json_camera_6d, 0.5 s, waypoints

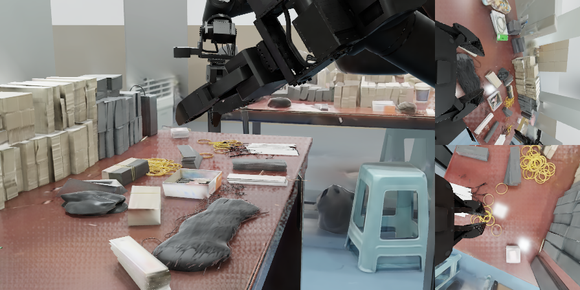R -8 -66 1550, -5 97 22, -16 -23 96, 19. L -32 -39 815, -64 43 64, 62 -20 76, 92. Camera 354, 0 -97 -23
{"right": {"position": [-0.008, -0.066, 1.550], "rotation": [-0.986, -0.017, -0.166, -0.158, -0.228, 0.961], "gripper": 0.019}, "left": {"position": [-0.032, -0.039, 0.815], "rotation": [-0.456, -0.880, 0.136, 0.620, -0.204, 0.758], "gripper": 0.092}}

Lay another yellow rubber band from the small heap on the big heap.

{"right": {"position": [0.010, -0.056, 1.581], "rotation": [-0.993, -0.020, -0.112, -0.105, -0.229, 0.968], "gripper": 0.019}, "left": {"position": [-0.032, -0.039, 0.815], "rotation": [-0.456, -0.880, 0.136, 0.620, -0.204, 0.758], "gripper": 0.092}}
